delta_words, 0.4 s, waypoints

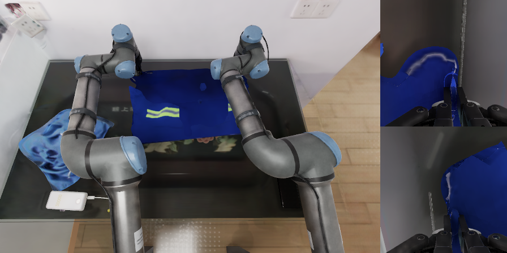R 234 861 705, -2 98 18, -8 18 -98, 10. L -269 853 713, -2 98 21, -6 -21 98, 9. Camera 920, 0 91 42, 100 0 0

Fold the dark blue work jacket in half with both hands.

R right 0 tipaway 0 open 25 L down 1 tipaway 0 open 27
